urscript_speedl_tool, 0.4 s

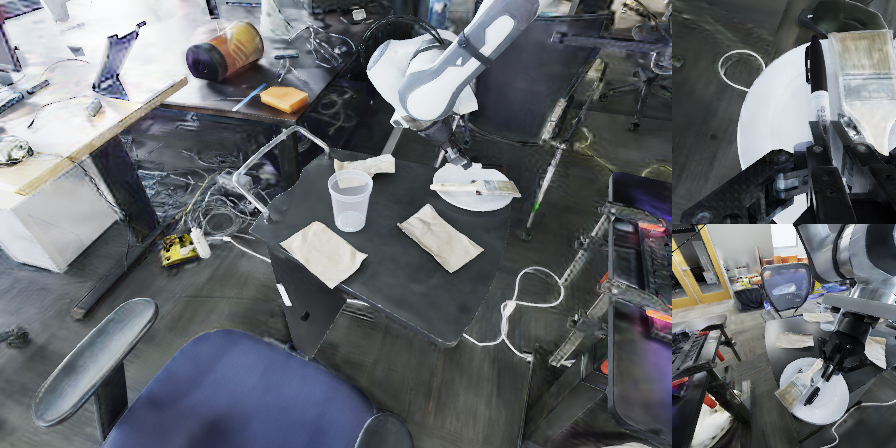R 305 532 763, 67 74 0, -3 3 -100, 10. Camera 591, -1 69 72, 100 2 0

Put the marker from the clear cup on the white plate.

speedl(in_tool([-0.006, -0.002, 0.012, -0.01, 0.02, 0.00]), a=5)
rq_move(255)
